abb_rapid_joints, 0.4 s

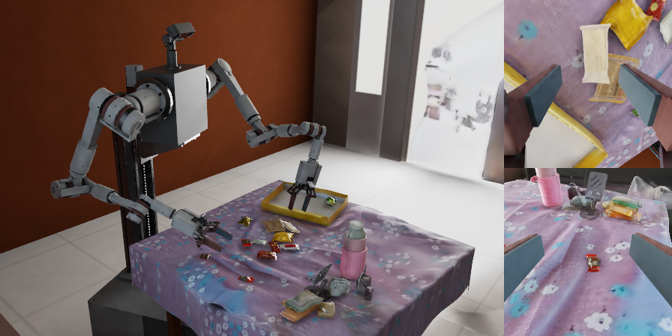R joints 61 -92 -68 -118 50 29 -47, 399 -411 118, 94 -1 -35, 1 -100 3, 78. L joints -134 -110 129 -60 -32 104 -5, 529 -6 90, -21 -21 -96, -67 -68 30, 57. Camera 949 -1676 884, -32 88 -34, 94 34 0
T_ROB_R: MoveAbsJ [61.0,-91.9,-67.9,-118.5,49.8,29.0,-46.6], vmax, fine, tool0;
T_ROB_R: g_MoveTo 77.9;
T_ROB_L: MoveAbsJ [-133.9,-110.2,129.0,-59.7,-32.4,104.4,-4.9], vmax, fine, tool0;
T_ROB_L: g_MoveTo 57.3;

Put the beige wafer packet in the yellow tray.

T_ROB_R: MoveAbsJ [61.1,-91.9,-67.8,-118.2,49.8,29.0,-46.5], vmax, fine, tool0;
T_ROB_L: MoveAbsJ [-134.6,-109.4,134.2,-58.7,-36.8,101.4,-8.1], vmax, fine, tool0;
T_ROB_L: g_MoveTo 58.6;
